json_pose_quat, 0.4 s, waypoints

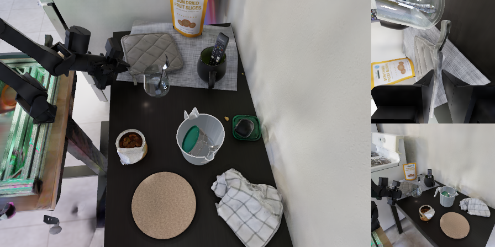R 259 170 47, 77 29 -56, -52 -22 -83, 13. Camera 432 -410 714, 3 45 -89, 100 -7 0
{"arm": {"position": [0.259, 0.170, 0.047], "rotation": [0.382, -0.732, 0.495, -0.271], "gripper": 0.013}}

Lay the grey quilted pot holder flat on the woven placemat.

{"arm": {"position": [0.255, 0.170, 0.033], "rotation": [0.322, -0.760, 0.518, -0.224], "gripper": 0.018}}
